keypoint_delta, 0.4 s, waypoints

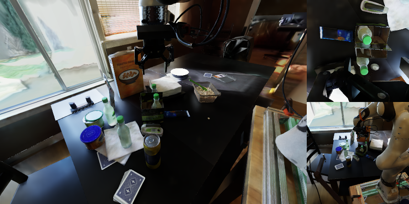R -2 196 462, -1 100 3, -99 -1 -16, 84. Camera 467, -2 60 80, 100 4 0

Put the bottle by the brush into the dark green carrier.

R501500495508499496500500491
